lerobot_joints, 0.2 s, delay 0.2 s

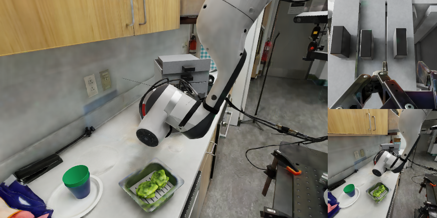R joints 11 36 9 -115 -93 85 60, 609 -83 257, 30 -95 1, 0 -1 -100, 51. Camera 241 512 545, 53 -70 -47, -80 -59 -3
{"j1.pos": 10.6, "j2.pos": 35.6, "j3.pos": 8.5, "j4.pos": -114.9, "j5.pos": -93.0, "j6.pos": 85.0, "j7.pos": 59.8, "grip.pos": 58}

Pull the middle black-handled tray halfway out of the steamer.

{"j1.pos": 9.2, "j2.pos": 32.9, "j3.pos": 7.8, "j4.pos": -119.3, "j5.pos": -94.4, "j6.pos": 86.8, "j7.pos": 61.9, "grip.pos": 50}
